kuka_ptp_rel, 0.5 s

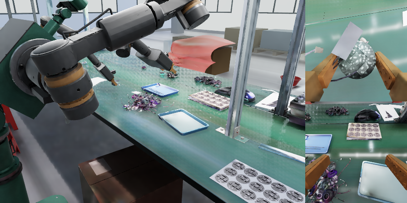R joints 64 81 144 109 41 -69 -59, 537 -148 219, 79 0 -61, 0 -100 0, 71. L joints -68 47 34 -111 117 -49 110, 526 326 45, 57 -11 -81, -19 -98 0, 41. Camera -172 -891 479, 59 71 -38, 77 -64 0

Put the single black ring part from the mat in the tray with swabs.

R: GRIP(71.6)
L: PTP_REL {A1 -3.19, A2 10.70, A3 -2.07, A4 13.61, A5 -14.10, A6 1.29, A7 9.32}
L: GRIP(26.1)
